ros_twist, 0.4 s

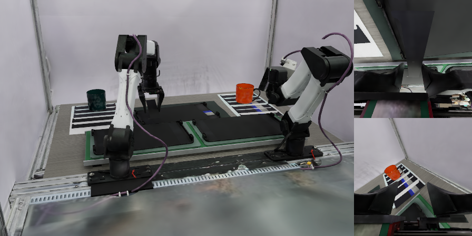R 300 -395 152, 79 -62 0, -59 -76 -27, 88. L 382 138 80, 8 -2 -100, -5 -100 1, 49. Camera -914 343 565, 90 -22 -38, -24 -97 0

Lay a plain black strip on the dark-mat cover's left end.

right_twist: {linear: {x: 0.000, y: 0.000, z: 0.000}, angular: {x: 0.00, y: 0.00, z: 0.00}}
right_gripper: {position: 0.088}
left_twist: {linear: {x: -0.001, y: -0.030, z: -0.004}, angular: {x: 0.00, y: -0.01, z: 0.17}}
left_gripper: {position: 0.042}
